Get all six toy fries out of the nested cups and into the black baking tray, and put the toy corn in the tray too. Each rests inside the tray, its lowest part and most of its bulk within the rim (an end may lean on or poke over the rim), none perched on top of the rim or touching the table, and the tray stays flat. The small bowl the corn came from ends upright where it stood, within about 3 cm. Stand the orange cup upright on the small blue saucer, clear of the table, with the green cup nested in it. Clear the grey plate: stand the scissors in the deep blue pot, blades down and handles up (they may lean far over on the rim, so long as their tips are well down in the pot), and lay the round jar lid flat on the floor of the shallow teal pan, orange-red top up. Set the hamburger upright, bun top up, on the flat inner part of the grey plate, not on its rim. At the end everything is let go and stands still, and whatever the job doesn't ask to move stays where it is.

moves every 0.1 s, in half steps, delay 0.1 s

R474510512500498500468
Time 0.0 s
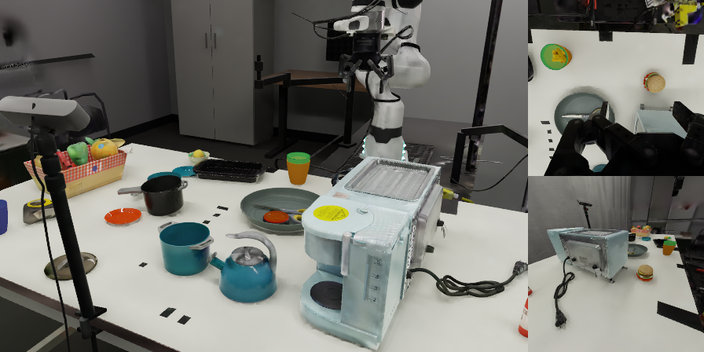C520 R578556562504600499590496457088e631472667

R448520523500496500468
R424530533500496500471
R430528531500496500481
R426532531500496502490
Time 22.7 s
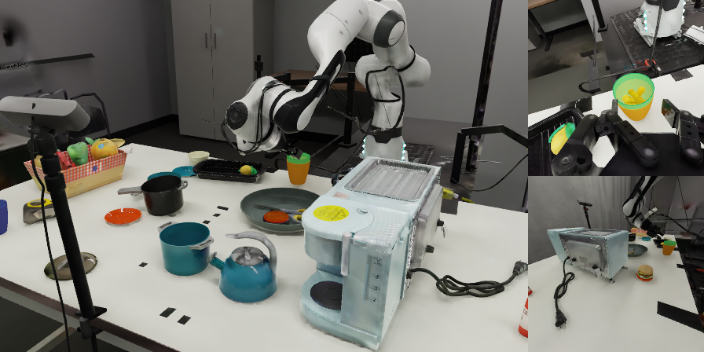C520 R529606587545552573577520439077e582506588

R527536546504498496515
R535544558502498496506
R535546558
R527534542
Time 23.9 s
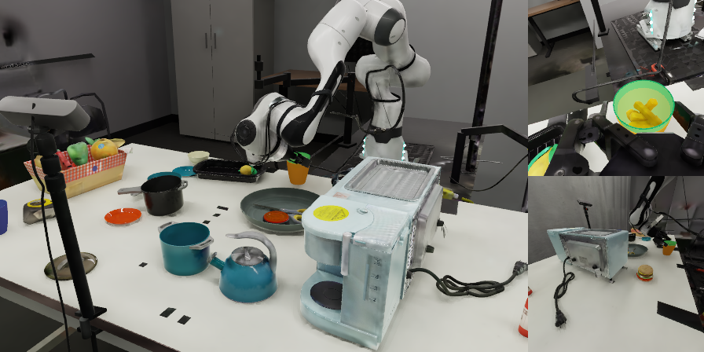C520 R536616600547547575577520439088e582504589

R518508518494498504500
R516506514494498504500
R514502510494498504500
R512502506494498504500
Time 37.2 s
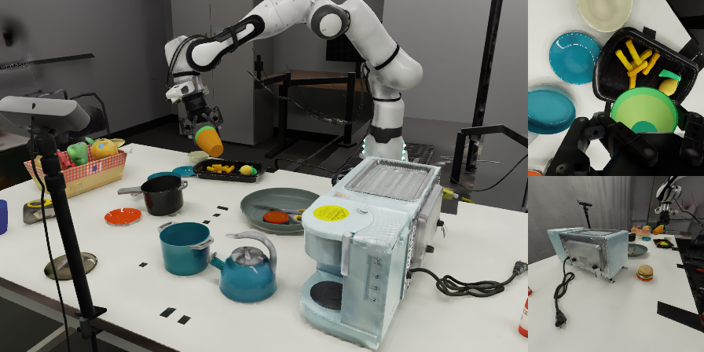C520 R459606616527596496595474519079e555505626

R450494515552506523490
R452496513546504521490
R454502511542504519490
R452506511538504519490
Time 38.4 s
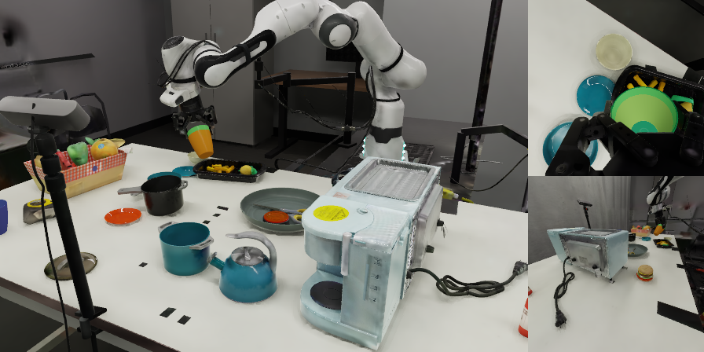C520 R452603620514593535599484504079e557509614

R476508498506498506490
R480510498504498506490
R484508496
R490506496
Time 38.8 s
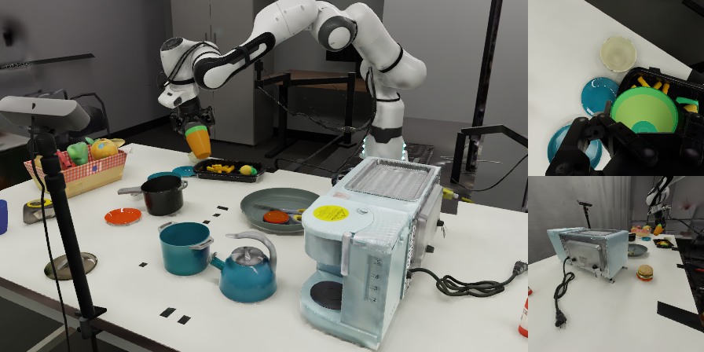C520 R449604620512592537599486504079e556510614

R494502496
hold
hold
hold
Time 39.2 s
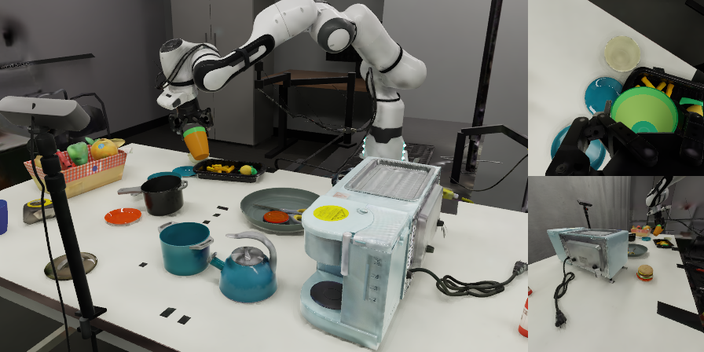C520 R448604619511592538599487504079e556511614

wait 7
R504498500
R504498500
R504498500
R494494506514500506490
R486492512528500512490
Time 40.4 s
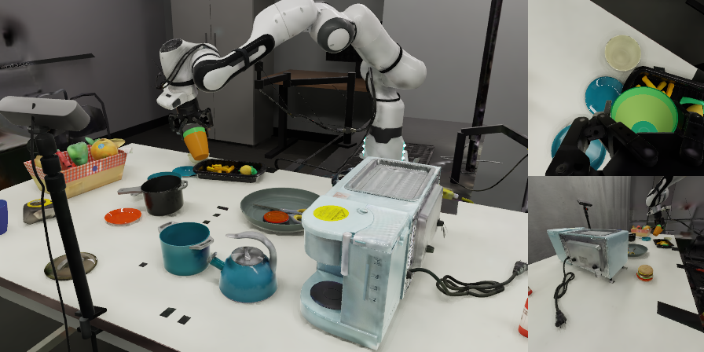C520 R448604620510592538599487504079e556511613

R480492512538500519490
R476496512544500523490
R472498516548500525490
R468500522550502525490
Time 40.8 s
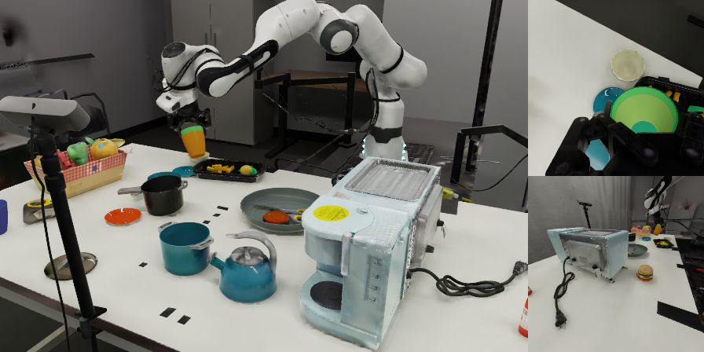C520 R445602621502584554600496502079e557513609

R464498525552502527490
R460494525552500527490
R454502521554500529490
R452512517556500529490
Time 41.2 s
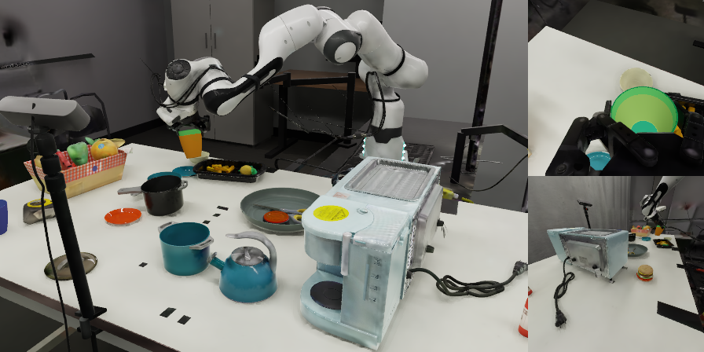C520 R442602625494569572600508501079e558519603

R460530511544498523490
R470538506532498516490
R478536502522500510490
R480526500516500508490
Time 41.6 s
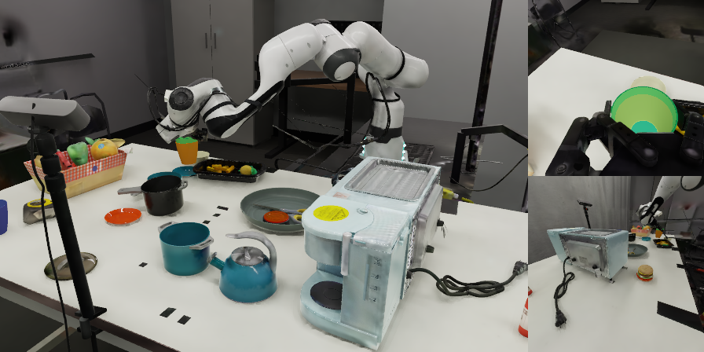C520 R439610627488556582599516503079e556529599

R482516498514498506490
R488516498510500504490
R492520498510500504490
R492522498510500504490
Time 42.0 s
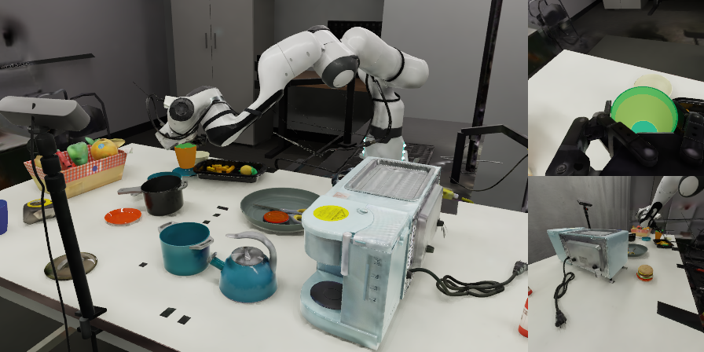C520 R438612627487554583598517504079e556533599

R492520498508500504490
R490518496508500504490
R488510496508500502490
R488504496506500502490
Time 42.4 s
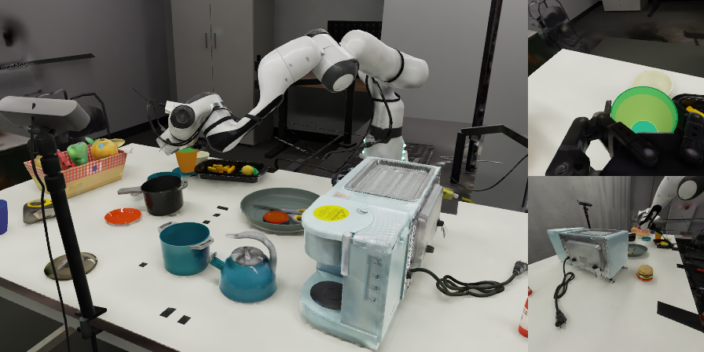C520 R438615627487553584598518504079e555535598

R490500498506500502490
R492500498506500502490
R494500498
R494500498
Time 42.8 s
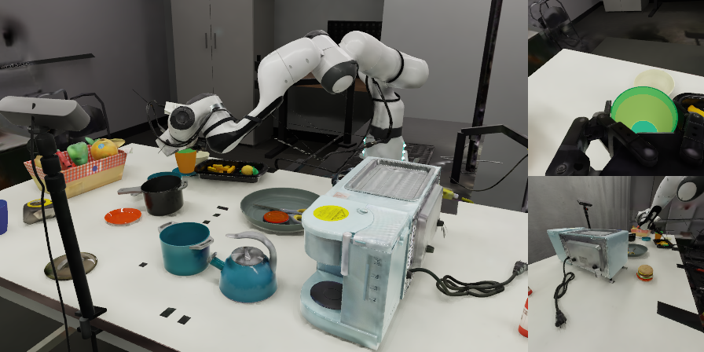C520 R437615627486552584598519505079e555537598

R496500498
hold
hold
hold
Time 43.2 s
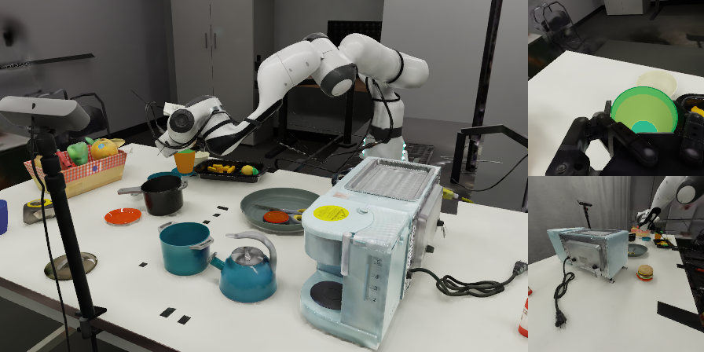C520 R436615627485550585598519505079e555538598

R504502498
R504502498
R504502498
hold
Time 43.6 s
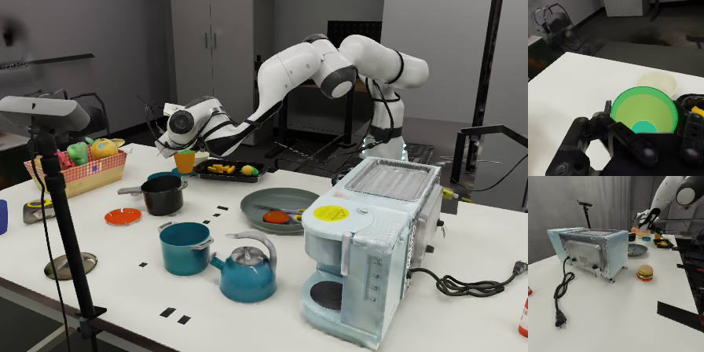C520 R437615627486550586598520505079e555539598

hold
hold
R502502498498500498514
R502500498498500498508
R502500498498500498508
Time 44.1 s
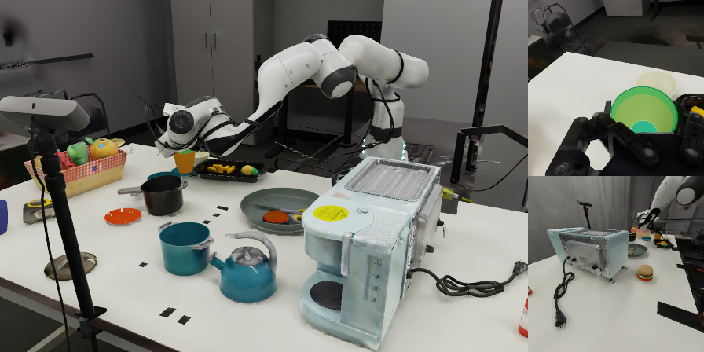C520 R437615626486550585598520505086e555539598

R502498498
R502486484
R506476468
R513466448498500498500
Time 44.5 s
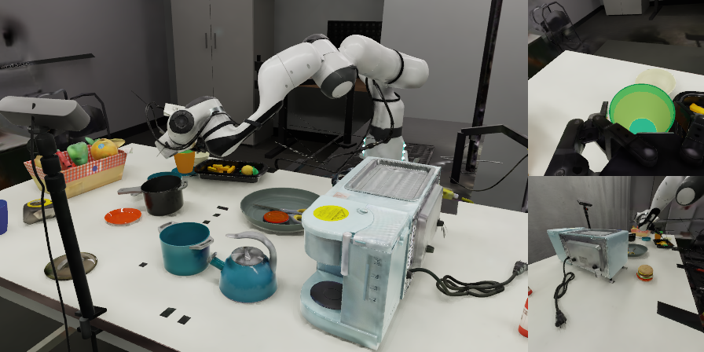C520 R437614624486550585598520505088e556539597

R517460434494500496500
R531466426484498494500
R545472423474498492500
R553478431470498490500
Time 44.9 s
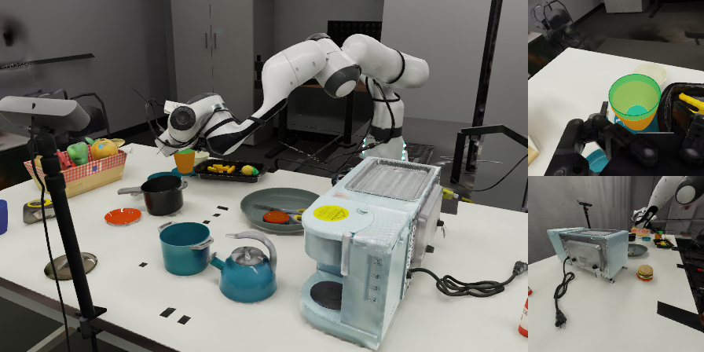C520 R441611612485556582598519505088e558535595

R567482435466498488500
R575488437464498487500
R579494435462496489500
R583500433462494489500
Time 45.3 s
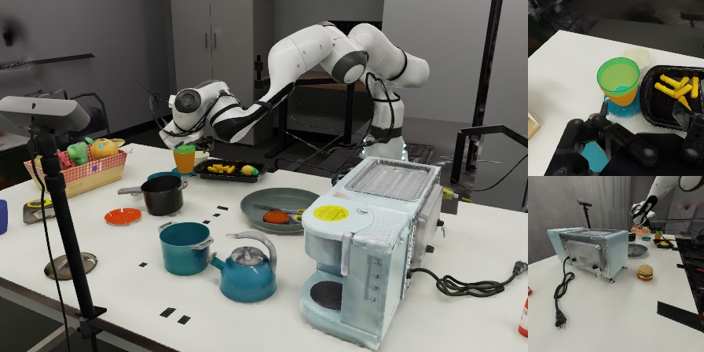C520 R448609602488566574599516502088e562526594

R587502433462494489500
R589502435462494489500
R569500457470496494500
R567498459472496494500
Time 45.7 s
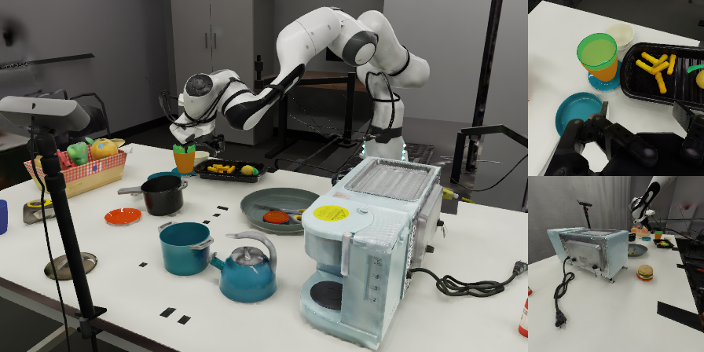C520 R458610592490578562599512502088e568515594

R571500453470496494500
R577502443466496494500
R583500437464496493500
R585498435464496495500
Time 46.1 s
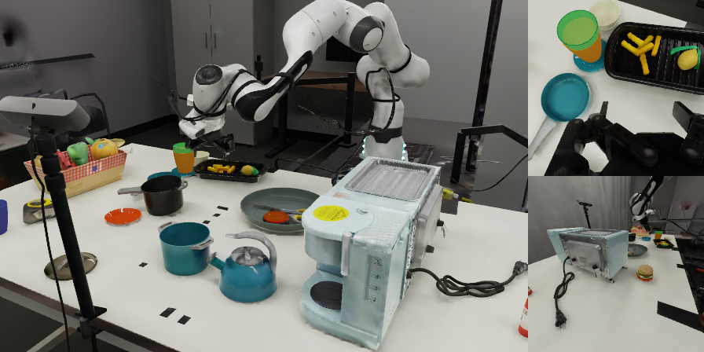C520 R468611582493587549600508501088e572506596

R587496435466494496500
R587496437466494496500
R589496437468496496500
R587496439468496496500
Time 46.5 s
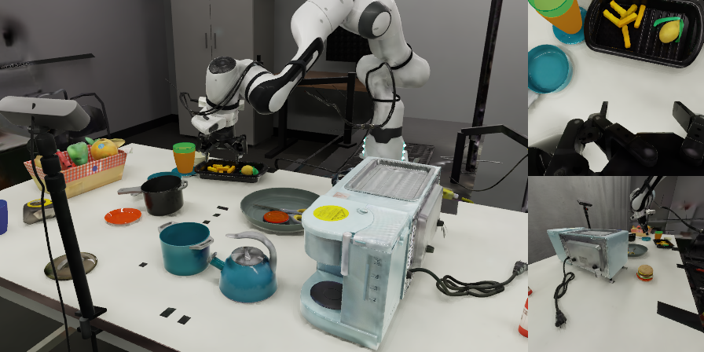C520 R479612570495593535600505502088e577498599

R585494439468496498500
R585494439470496498500
R585494441470496498500
R563492463478498500500
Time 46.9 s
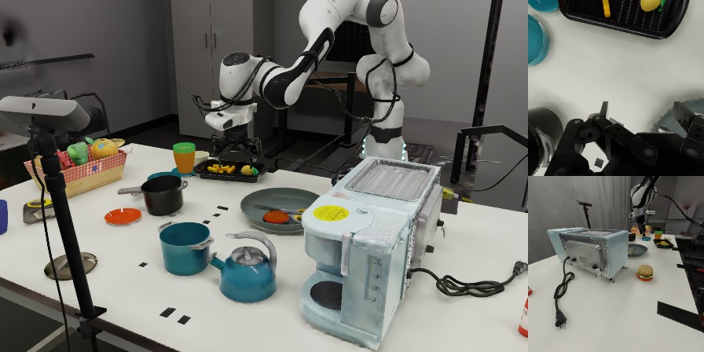C520 R489612560497597522600502503088e581493602

R563492463478498500500
R565494459478498500500
R573496447476496500500
R579496441474496500500
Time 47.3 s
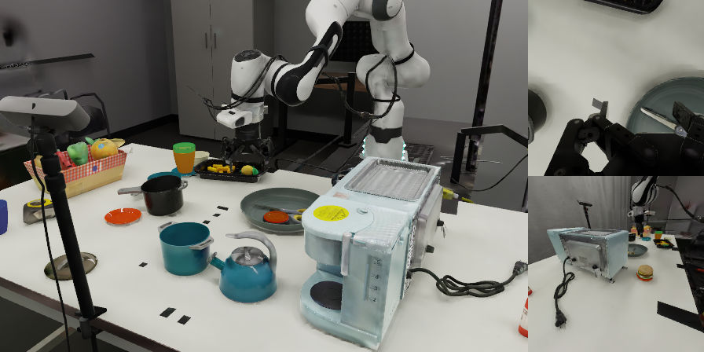C520 R498613551499599513600501503088e584490604

R581494439474496500500
R577492445474496500500
R563490461478496500500
R554490469482496500500
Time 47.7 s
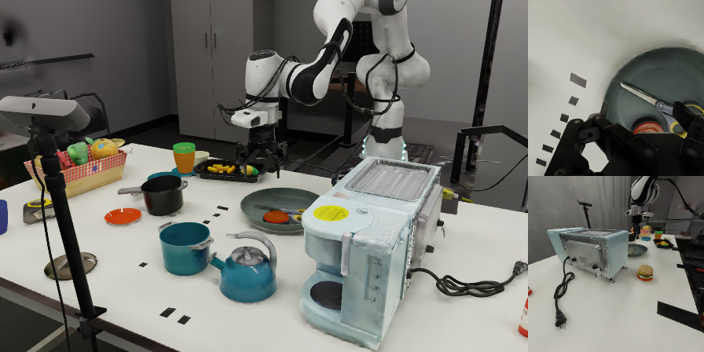C520 R507613542500600502600500504088e587487605

R546490475484496502500
R540492477484496502500
R536492481486496502500
R532492486488496502500
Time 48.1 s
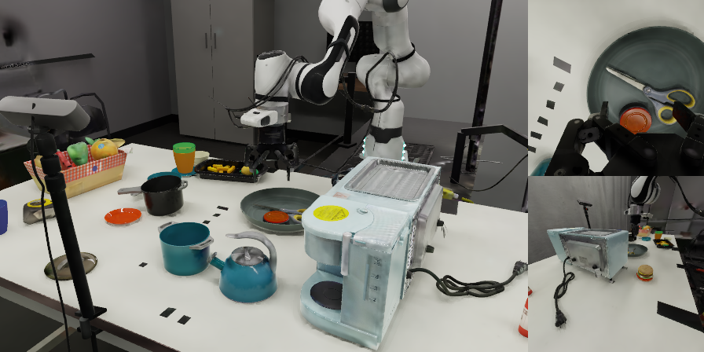C520 R513613536502600496600499504088e588486606

R526492490490496504500
R522490494490496504500
R520490496490496504500
R520490496492496504500
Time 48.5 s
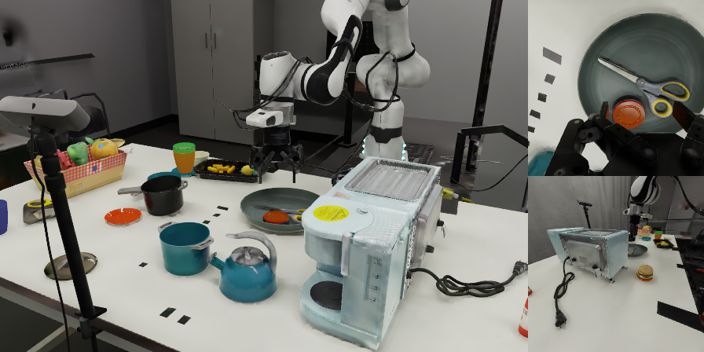C520 R516614534502600492600498504088e589485606

R518490496492496504500
R516490498492496504500
R512492502494496504500
R508492506496496504500
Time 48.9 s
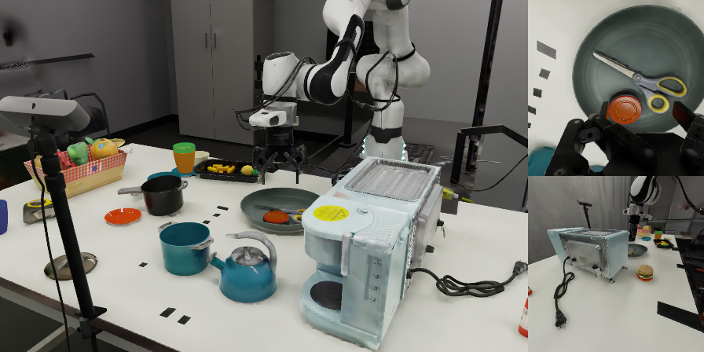C520 R518613532502600490600498504088e590485606

R506490508496496504500
R504490508496496504500
R504490508496496504500
R506492508
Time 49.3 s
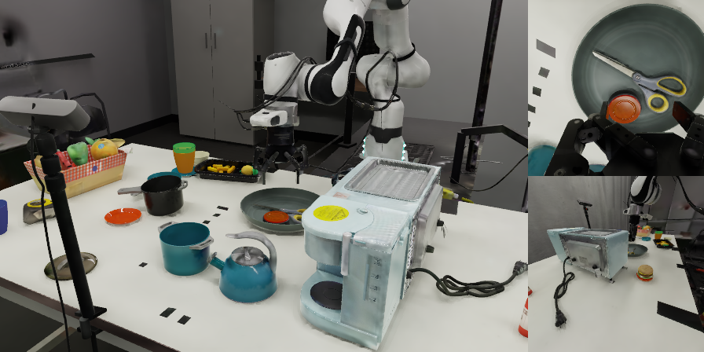C520 R518613532501599490600500506088e590484607

R506494508
R504496504
hold
hold
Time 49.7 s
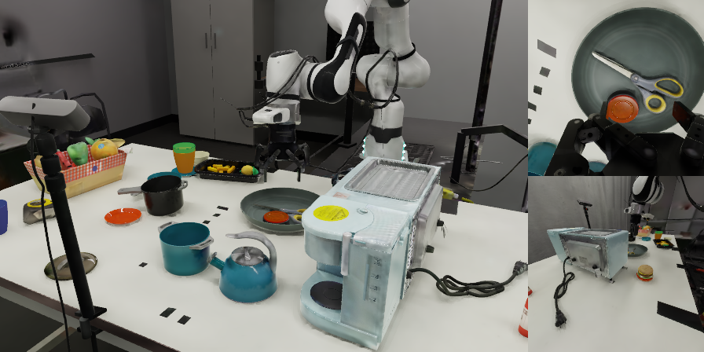C520 R519612533500599489600500506088e591483608

hold
R496502498
R496502498
R496502498
R496502498
R496502498
R496502498
R496502498
R496502498
R498502498
R498502498
R498502498
R498502498
R490508476498508500500
R485514454496516500500
R479534436494522500500
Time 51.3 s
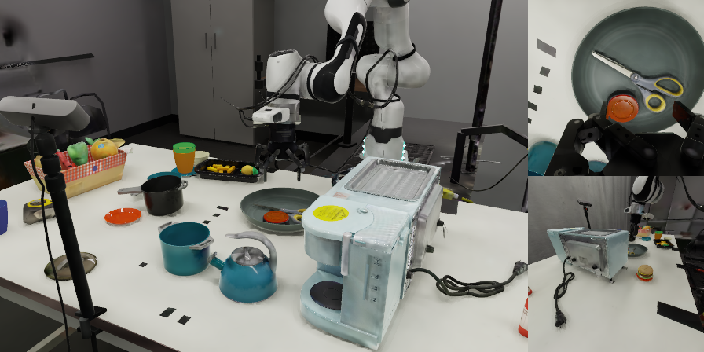C520 R519612531500599487600500504088e590484607

R477552426494526500500
R475566426496526500500
R479556442498520500500
R485556458498514500500
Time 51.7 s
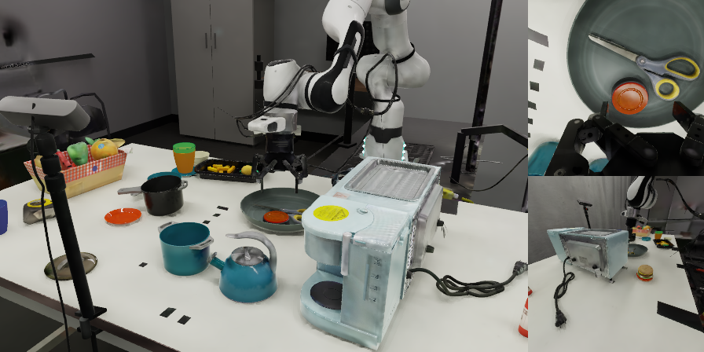C520 R516619522500599484600499494088e587490601

R488550470500510502500
R492546480500506502500
R494540484
R496534486
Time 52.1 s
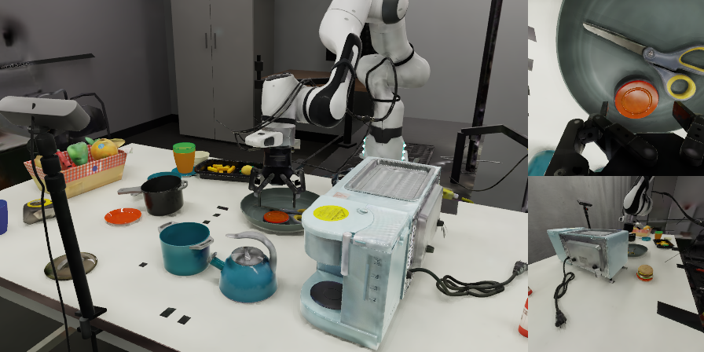C520 R515627520499599484600500492088e584495597

R496528486
R496524488
R496520488
R496520490
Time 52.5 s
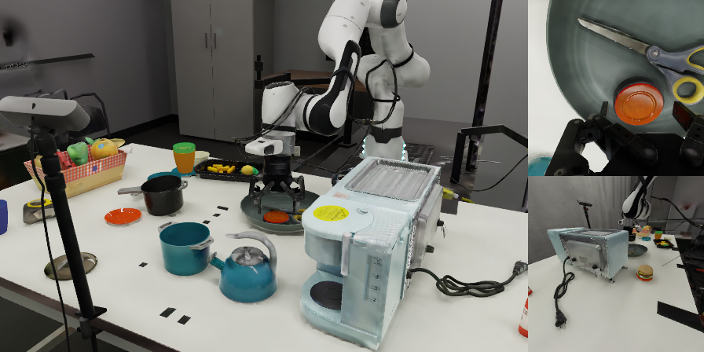C520 R515631519499599484600500492088e583498595

R496520490
R498516492
R498510492
R498506494
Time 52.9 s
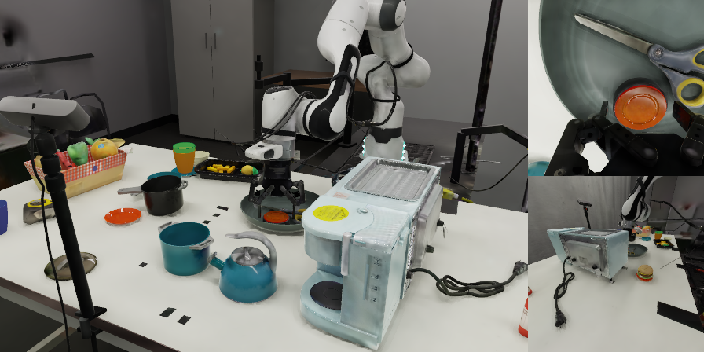C520 R515633518499599484600500492088e582499594

R496502494
R498500496
R498500496
R498500496
hold
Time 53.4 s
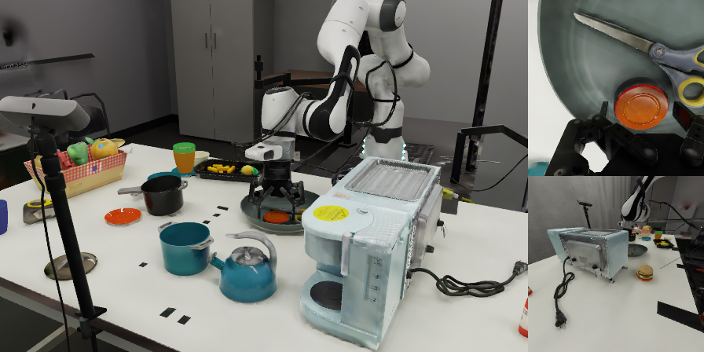C520 R515633517499599484600500491088e582499594

hold
hold
hold
hold
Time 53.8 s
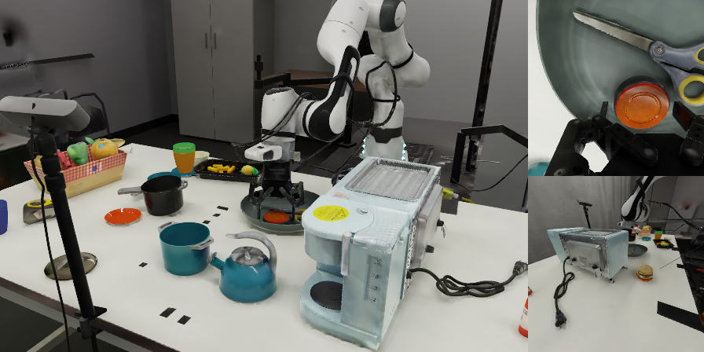C520 R515633517499599484600500490088e582500594

hold
R500500500500500500460
R500500500500500500460
R500500500500500500460
R502500500500500500460
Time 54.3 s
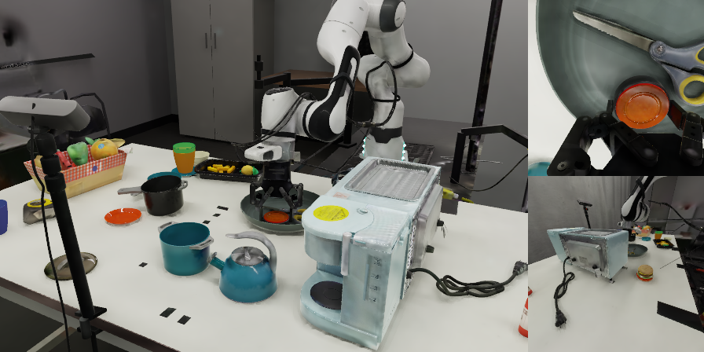C520 R514633517498599484600500490072e582500594

R502500502500500500460
R502500502500500500460
R502500502500500500460
hold
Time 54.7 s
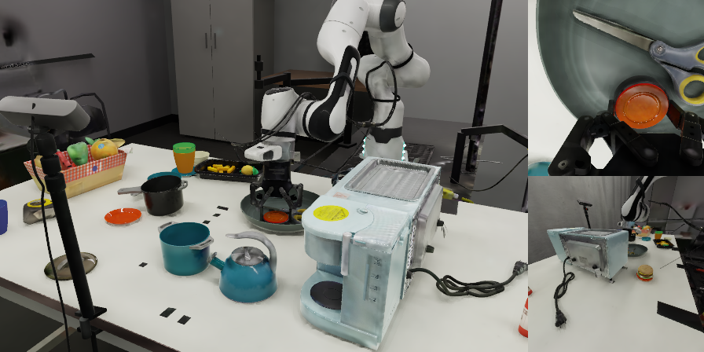C520 R514633517498599484600500490072e582499594

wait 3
R500478502
R500456504
R498432506
R498412508
R479402538502502498490
R459402567504506496490
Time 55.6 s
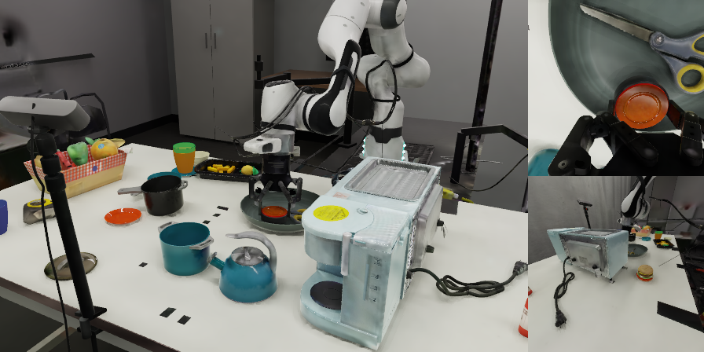C520 R512624516497598481599501489072e583496597

R445426591506506496490
R441448601506506496490
R447468599506502496490
R451482595506500496490
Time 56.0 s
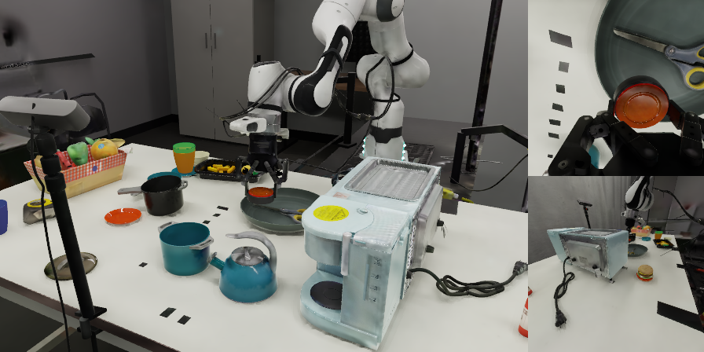C520 R501617526496598482599501484072e582493602

R451488589504500496490
R451488587
R449488585504500496490
R447488581
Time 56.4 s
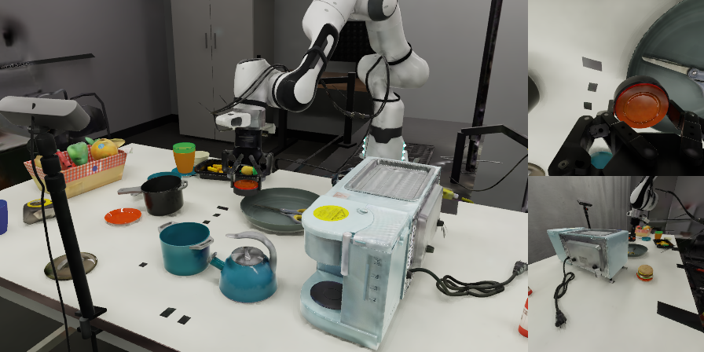C520 R491617538495598483598502481072e578492605

R445488577502500494490
R441490573500500494490
R435490569500500494490
R431494565500500496490
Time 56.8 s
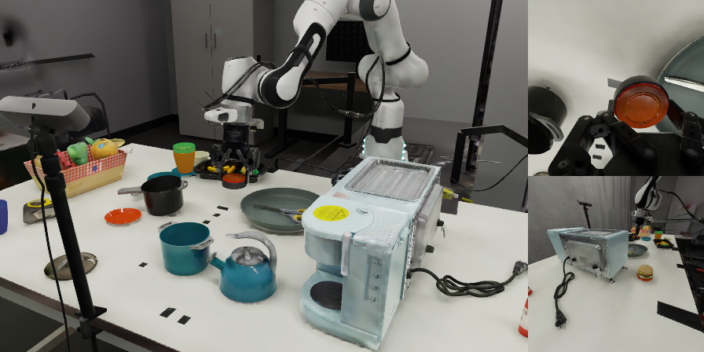C520 R482616550495599484598502478072e575493609

R429496563500502496490
R427500559
R427500559500502494490
R423500557
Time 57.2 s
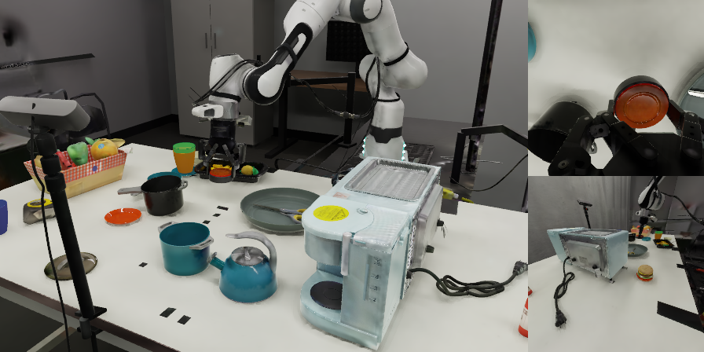C520 R470617561494599484597502474072e570495612

R421500557500502494490
R421500555
R437500543500500496490
R444500535
